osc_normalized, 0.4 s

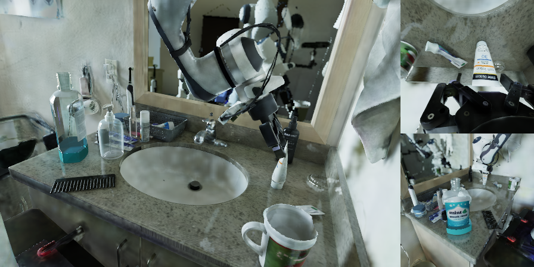R 596 -284 121, 8 -57 -82, 98 18 -3, 88. Camera -24 -376 397, 80 46 -39, 53 -84 9

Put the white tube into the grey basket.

[0.002, -0.016, -0.025, 0.000, 0.009, -0.004, -0.09]
